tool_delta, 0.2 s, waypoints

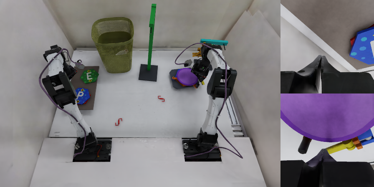R 402 874 606, -13 99 -5, 46 11 88, 0. L -463 841 558, -5 100 7, 78 8 -63, 0. Camera 943, 0 87 50, 100 0 0

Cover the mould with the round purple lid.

R499497507500500501500 L500500500500500500500
